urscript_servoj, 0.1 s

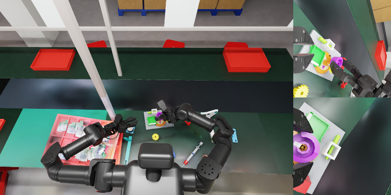R joints -70 -42 77 -103 -103 52 -36, 501 -51 105, 39 31 -86, 63 -77 1, 64. L joints -14 84 -35 -132 67 17 -3, 421 137 174, 55 -65 -53, -77 -64 0, 19. Camera -89 12 1319, 53 3 -85, 3 -100 -2
servoj([-1.2206, -0.7410, 1.3406, -1.8051, -1.8064, 0.9141, -0.6287]) # right
rq_move(103) # right
servoj([-0.2516, 1.4664, -0.6065, -2.3003, 1.1628, 0.3031, -0.0472]) # left
rq_move(210) # left

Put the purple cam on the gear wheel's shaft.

servoj([-1.2069, -0.7367, 1.3499, -1.7970, -1.7820, 0.9031, -0.6136]) # right
rq_move(199) # right
rq_move(209) # left
